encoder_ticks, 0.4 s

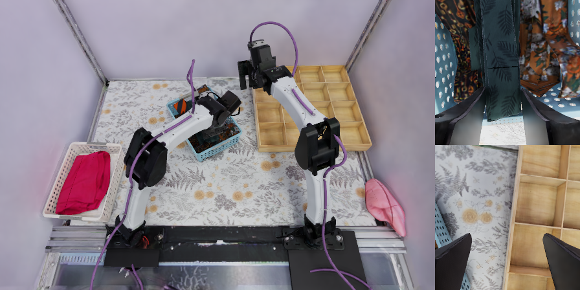R joints 21 124 118 -36 13 5, 550 -128 203, 77 6 -63, 14 -99 7, 83. L joints -40 122 106 -60 -27 -62, 375 43 111, 49 21 -85, 41 -91 1, 40. Camera -171 -1 960, 50 2 -87, 1 -100 -2
2290,3460,3394,1641,2194,2106,83,1588,3437,3253,1369,1746,1341,40

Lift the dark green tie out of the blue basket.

2290,3460,3394,1641,2194,2106,83,1587,3445,3249,1368,1749,1341,24
